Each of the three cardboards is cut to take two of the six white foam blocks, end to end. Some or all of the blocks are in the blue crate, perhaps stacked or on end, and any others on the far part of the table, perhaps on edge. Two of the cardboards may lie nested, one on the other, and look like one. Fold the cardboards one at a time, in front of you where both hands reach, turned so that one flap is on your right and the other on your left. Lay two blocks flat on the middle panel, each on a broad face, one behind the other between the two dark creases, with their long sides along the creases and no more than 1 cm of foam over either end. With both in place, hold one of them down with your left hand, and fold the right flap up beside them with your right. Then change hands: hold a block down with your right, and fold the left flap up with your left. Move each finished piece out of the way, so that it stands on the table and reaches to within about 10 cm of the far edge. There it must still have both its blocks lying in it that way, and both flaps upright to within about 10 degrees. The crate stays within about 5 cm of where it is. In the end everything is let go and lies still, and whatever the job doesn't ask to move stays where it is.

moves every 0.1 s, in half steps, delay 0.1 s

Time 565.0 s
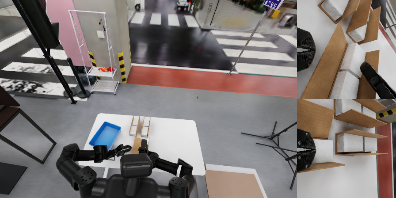C547 R495824390509567574599501487000e567763308 L461831385565557550547522414000e366732323

R502526498 L502496502
R502514496 L502496502
R502506496
R502506496
R502506496
R502506496
R502506496
R502504498
R502504498
R502504498
R502504498
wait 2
L528492497
L556482494
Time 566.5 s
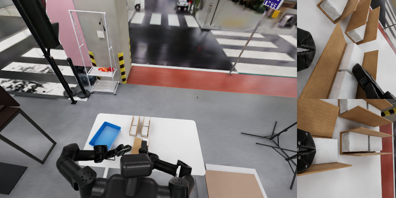C547 R495827389509567574599501487000e566764307 L462831386564558551547522415000e367732324

L573460491
L565448492
L558454492
L556464493
L551478491
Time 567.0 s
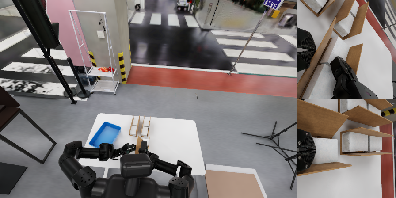C547 R495827389509567574599501487000e566764307 L476822384564558550547522415000e370731328

L550480493e517514512
L532488495e508512503
L514496495
L504504496
L502504496
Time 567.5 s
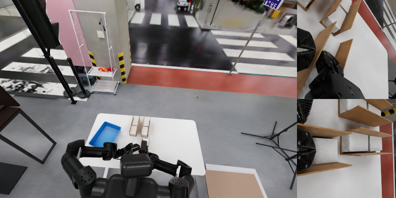C547 R495827389509567574599501487000e566764307 L482819383565557550547522414000e370731328

L502502496
L502502496
L502502496
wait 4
R501492506 L473490493
R501484514 L446480485
R501446514 L432458505496482496520
R501408512 L440440520493468491520
R510394479508498503526 L449426535493462489518
